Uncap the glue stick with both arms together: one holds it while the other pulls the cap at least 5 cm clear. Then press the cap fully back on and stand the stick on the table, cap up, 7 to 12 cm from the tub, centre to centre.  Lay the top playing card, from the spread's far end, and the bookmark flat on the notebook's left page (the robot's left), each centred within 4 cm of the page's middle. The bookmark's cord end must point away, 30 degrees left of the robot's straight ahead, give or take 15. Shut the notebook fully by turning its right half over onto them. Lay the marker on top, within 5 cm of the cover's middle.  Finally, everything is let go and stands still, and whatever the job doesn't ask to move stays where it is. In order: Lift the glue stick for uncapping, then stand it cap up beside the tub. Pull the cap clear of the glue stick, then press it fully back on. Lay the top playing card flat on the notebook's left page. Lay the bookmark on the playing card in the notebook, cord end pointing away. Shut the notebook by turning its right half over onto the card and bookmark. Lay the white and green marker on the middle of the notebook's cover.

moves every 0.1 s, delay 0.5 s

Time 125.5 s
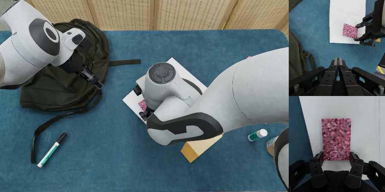C567 R514705316500600499582501558053e565557260 L463671330549585480561450439001e441547246

hold
R500500500500500500515
R500499500500500500515
R500497500500500500515
R500495499500500500507
R503486498500502500500
R506479496500505499500
R516479491500513499500
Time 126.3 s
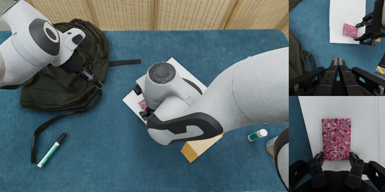C567 R514705316500600500582501558053e565557260 L463671330549585480561450439001e441547246

R523484485499520500500
R534494480499527501500
R538498479500532500500
R538501477500533500505
R537501478500533500505
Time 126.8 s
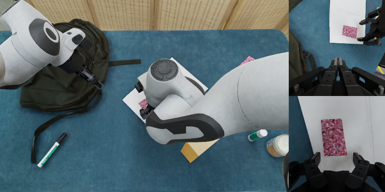C567 R516699316500600500586500552068e565553254 L463671330549585480561450439001e441547246

R539501479501533500505
R539501479501533500500
R538501478500533500500
R538501479500533500500
R535501482500531500500
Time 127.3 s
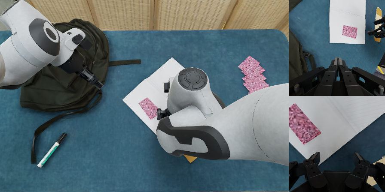C567 R534697307500600499600500499071e563547240 L463671330549585480561450439001e441547246

R534501482500529500500
R524500487500520500500
R515500492500512499500
R505500496500505500500
R502500498
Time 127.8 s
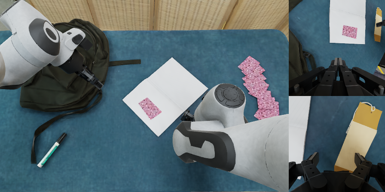C567 R554698297499600500580500441074e560544230 L463671330549585480561450439001e441547246

hold
hold
hold
hold
R500504499
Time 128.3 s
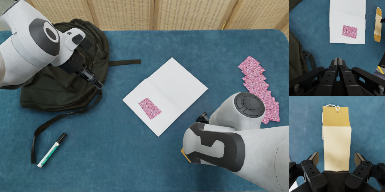C567 R563698292499600500562500421074e559544227 L463671330549585480561450439001e441547246

R500510499
R500518500
R500523500
R499519501
R500514501
R500507502
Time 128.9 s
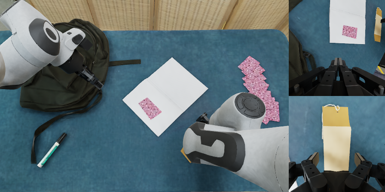C567 R563699292499600500562500421074e561544229 L463671330549585480561450439001e441547246

R499504501
R500501501500501500477
R500499501500501500477
R500497501500500500480
R500499500500500500487
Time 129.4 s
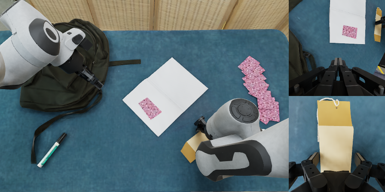C567 R563707292499600500562500421074e571547241 L463671330549585480561450439001e441547246

R500499500500500500487
R500499499500500500487
hold
hold
hold
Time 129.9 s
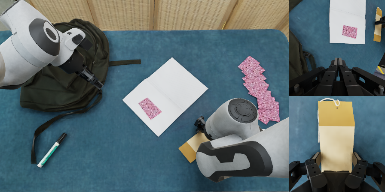C567 R563707292499600500561500421064e571547241 L463671330549585480561450439001e441547246

hold
R500495500
R500490500
R498480501500498500490
R494474502500495500490
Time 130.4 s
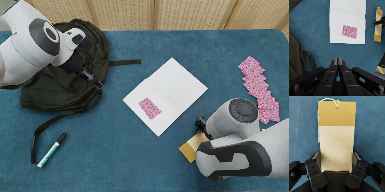C567 R563707292499600500561500421064e570547240 L463671330549585480561450439001e441547246

R481475509500487500490e467494467
R471479516500481500490
R461492523499475500490
R461499526499471501490
R455501529499469501490
R456500529500469501490
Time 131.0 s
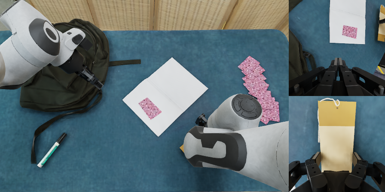C567 R563701293500600500564500423064e562544231 L463671330549585480561450439001e441547246

R457499529500469500490
R456500528500469500490
R455500528499469500490
R456499529499469500490
R462504526499472500490
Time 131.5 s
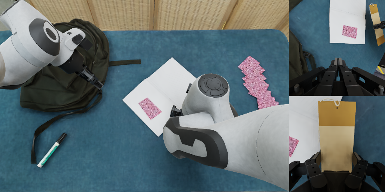C567 R542695303500600500593500462064e559545232 L463671330549585480561450439001e441547246

R466509523500476500490
R478519515500484500490
R487524510500491500490
R497523505500497499490
R498519503
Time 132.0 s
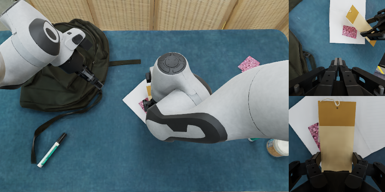C567 R517694318499600500597501526064e566551251 L463671330549585480561450439001e441547246

R499510501
R499506501
R500502501
R500502501
R499502500
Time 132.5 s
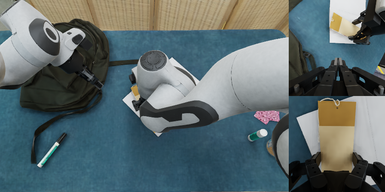C567 R509703324500600499589501546064e566560264 L463671330549585480561450439001e441547246

R499502500
hold
hold
hold
hold
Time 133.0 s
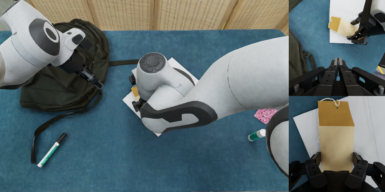C567 R509705324500600500589500546064e566561266 L463671330549585480561450439001e441547246

hold
R500499500500500500515
R501498500500500500515
R501496499500500500515
R501495499500500500507
R502487500
R504481501499499501500
R515477510498497501495 L505505500
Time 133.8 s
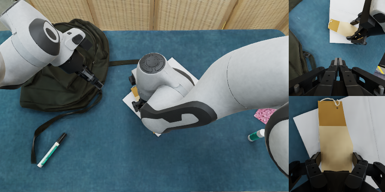C567 R508706324500600500589500546068e566561266 L463671330549585480561450439001e441547246

R523478516498495502495 L510511501
R534485528497493503488 L521523502
R539490533497492504493 L528531502
R542494536496491504486 L533537502
R541495536496491505492 L533538503
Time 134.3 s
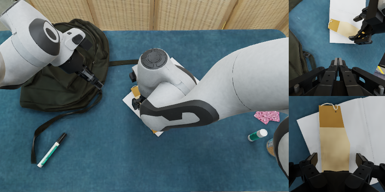C567 R510700325500600500588500547079e567559263 L464671330549585480561450439001e442547247

R540493536496491504487 L529534504
R540492537497491504493 L525531504
R536493533497492504489 L516523503
R533495529497493504494 L511519502
R522497520497495503494 L506511502
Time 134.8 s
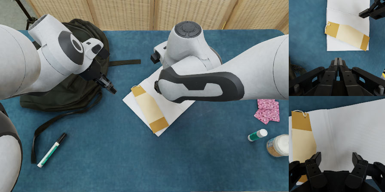C567 R529694342495600496581507558062e578561263 L476685330549585480561450439001e447551255

R513497514498496502500 L505507502
R503497504 L502502502
R500498500
R499499498
R499498499
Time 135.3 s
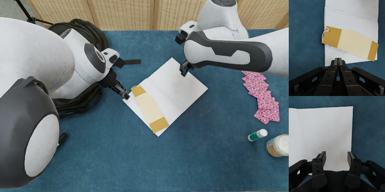C567 R549692359490599490572514568046e589569269 L486698331549585480561450439001e452557264

R499498499
R499498499
hold
hold
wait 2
R500508499 L501502499
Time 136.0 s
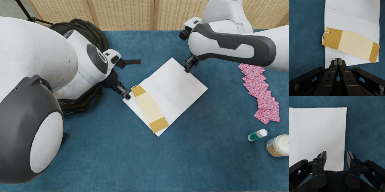C567 R551691362489599489570516570044e591571270 L486699332549585480561450439001e453558265

R500515499 L501504498
R500527500 L501508497
R500533501 L501509496
R500527501 L501508497
R500517502 L501506499
R501507503 L500505500
R500505502 L500506500
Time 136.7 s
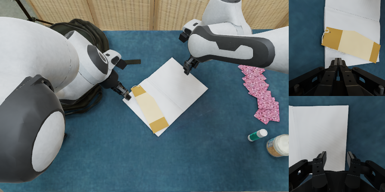C567 R551695361488599488569517570044e591572271 L487701331549585480561450439001e453558266

R498505499 L500506500
R496503497 L500507500
R495501497 L500507500
R496501497 L500507500
R497501498 L500507500
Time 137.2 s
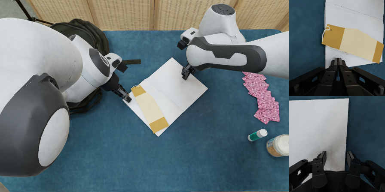C567 R550704360488599488569517570044e592577275 L487703330549585480561450439001e454559267

R497502498 L500507500
R496501498 L500507500
R496501498 L500507500
R496501498 L500507500
R496501498 L500507500
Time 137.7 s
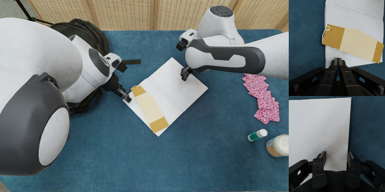C567 R550705360489599488570516570044e591576274 L487704330550585480561450439001e454559268

R496501498 L500507500
R496501498 L500507500
R497499499 L500507500
R497496499 L500507500
R497489498 L500507500
R496483498 L500507500
R495476496502499498500 L500507500
R493472494503499496500 L500507500
R489468490505500494500 L500507500
R487466488506501494500 L500507500
R483468483508500493500 L500507500
R481469480508500493500 L500507500
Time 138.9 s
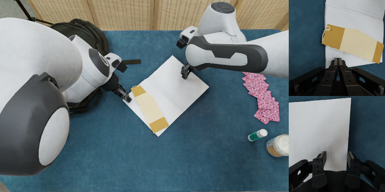C567 R550701360489599489570516570044e591574273 L487704330550584480561450439001e454560268

R478473478508500493500 L500507500
R477477477507500493500 L500507500
R477483477506501494500 L500507500
R477486477506501494500 L500507500
R479491479505500495500 L500507500
